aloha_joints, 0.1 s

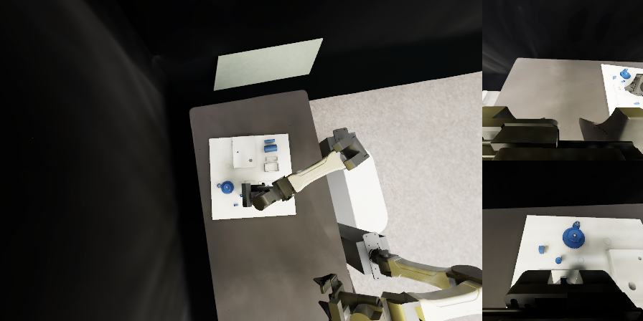R joints 19 120 85 -18 19 19, 483 -132 29, 64 -14 -76, -14 -99 6, 9. L joints -1 71 71 -42 0 -1, 332 244 223, 74 -2 -67, -1 -100 2, 73. Camera 520 -124 1058, -2 -16 -99, -98 20 -1
[-0.013, 1.244, 1.248, -0.737, 0.007, -0.018, 0.98, 0.325, 2.090, 1.479, -0.320, 0.340, 0.337, 0.13]

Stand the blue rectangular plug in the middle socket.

[-0.013, 1.244, 1.248, -0.737, 0.007, -0.018, 0.98, 0.323, 2.084, 1.493, -0.341, 0.338, 0.336, 0.34]
